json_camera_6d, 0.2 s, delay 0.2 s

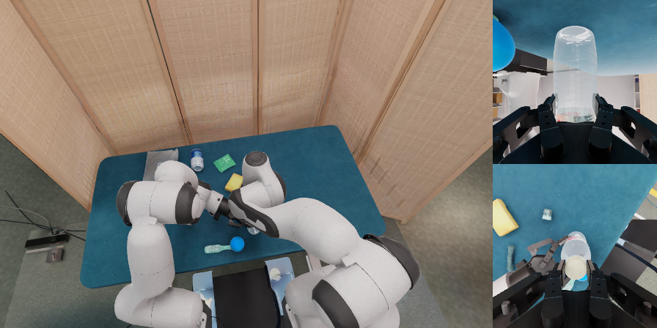R 32 171 1128, 1 57 82, 60 65 -46, 30. L 22 245 1240, 90 43 4, 34 -78 53, 50. Camera 1262, -2 -57 -82
{"right": {"position": [0.032, 0.171, 1.128], "rotation": [0.796, -0.499, 0.342, 0.605, 0.649, -0.462], "gripper": 0.030}, "left": {"position": [0.022, 0.245, 1.240], "rotation": [-0.257, 0.462, 0.849, 0.345, -0.777, 0.527], "gripper": 0.050}}

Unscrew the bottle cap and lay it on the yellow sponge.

{"right": {"position": [0.030, 0.165, 1.116], "rotation": [0.587, -0.670, 0.454, 0.809, 0.470, -0.353], "gripper": 0.000}, "left": {"position": [0.025, 0.241, 1.244], "rotation": [-0.256, 0.473, 0.843, 0.342, -0.772, 0.536], "gripper": 0.011}}
